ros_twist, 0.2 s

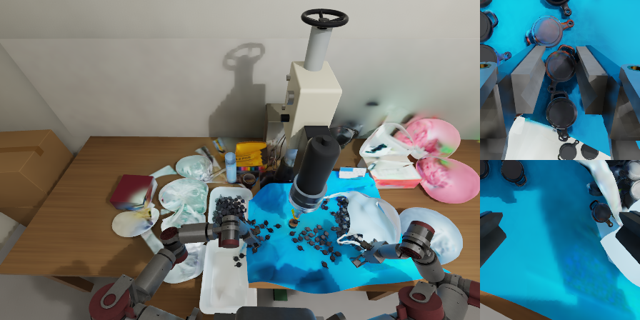R 321 -460 159, 30 3 -95, 61 -77 17, 82. L 386 0 106, 14 -34 -93, -93 -38 0, 24. Camera -53 62 1222, 66 3 -75, 3 -100 -1

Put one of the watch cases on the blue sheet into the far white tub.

right_twist: {linear: {x: 0.000, y: 0.000, z: 0.000}, angular: {x: 0.00, y: 0.00, z: 0.00}}
right_gripper: {position: 0.082}
left_twist: {linear: {x: 0.011, y: 0.015, z: 0.038}, angular: {x: 0.01, y: 0.00, z: 0.02}}
left_gripper: {position: 0.011}
